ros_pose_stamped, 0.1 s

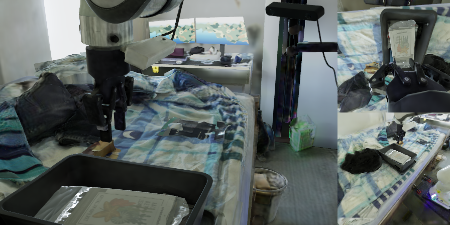R 520 7 262, 0 -1 -100, -3 100 -1, 50. Camera 206 490 521, 35 -86 -36, -92 -38 0
pose: {position: {x: 0.5200, y: 0.0068, z: 0.2624}, orientation: {x: 0.015, y: -1.000, z: 0.007, w: 0.000}}
gripper: {position: 0.0497}

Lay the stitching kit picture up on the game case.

finished: true
